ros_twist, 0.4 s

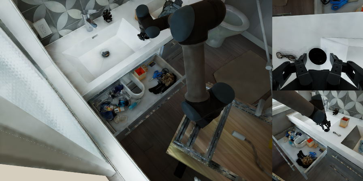R 656 -98 18, 8 -29 -95, 0 96 -29, 58. Camera 4 596 983, 33 -31 -89, -65 -76 2

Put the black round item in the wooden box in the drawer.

twist: {linear: {x: 0.001, y: 0.022, z: -0.007}, angular: {x: -0.63, y: 0.08, z: -0.04}}
gripper: {position: 0.030}
